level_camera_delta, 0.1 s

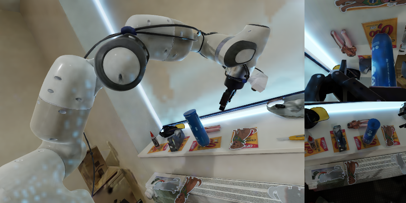R 303 209 623, -35 75 56, -81 6 -59, 87. Camera 400, -2 4 100, 89 45 0

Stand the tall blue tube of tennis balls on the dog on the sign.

R416460511523509523499
